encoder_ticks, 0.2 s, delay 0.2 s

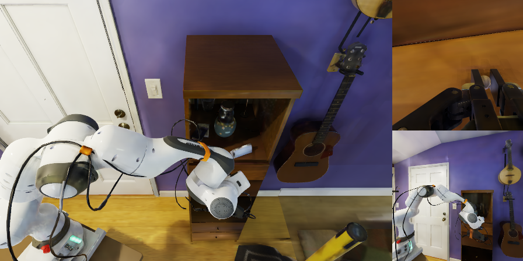R joints -63 33 3 -101 67 133 -117, 555 465 -448, -10 74 -66, -99 -14 0, 14. Camera 624 -75 401, -26 64 -72, 92 38 0
1333,2427,2080,897,2810,3560,718,14

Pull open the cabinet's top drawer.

1272,2419,2051,892,2780,3497,686,0
